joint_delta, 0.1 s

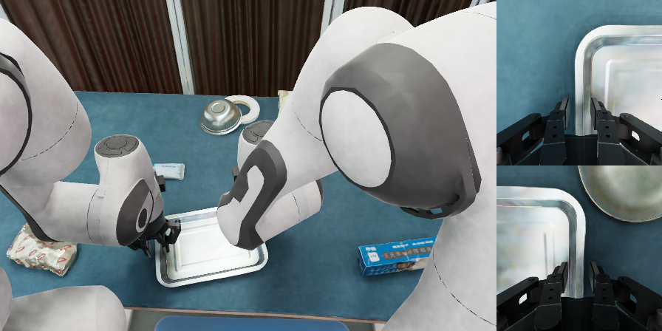R joints 27 10 5 -155 -2 165 -27, 341 -34 29, 0 0 -100, 26 -96 0, 27. L joints 16 -1 -28 -172 -8 168 -62, 288 197 29, -5 -1 -100, 22 -98 0, 27. Camera -113 -39 819, 63 4 -77, 4 -100 -2

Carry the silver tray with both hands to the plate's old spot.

R502516496515489495515473 L505509498500523514474474
